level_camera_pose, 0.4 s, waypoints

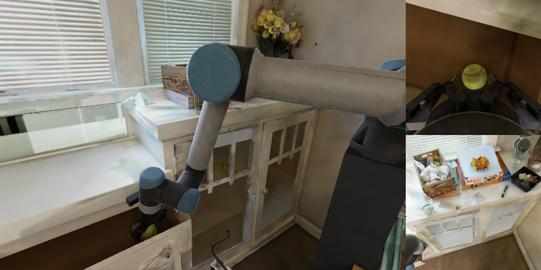R -206 640 591, -17 97 16, 67 -1 74, 76. Camera 637, 0 38 93, 100 0 0
R449660398483597516567499574076

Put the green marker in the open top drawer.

R449656398483597516567499574076
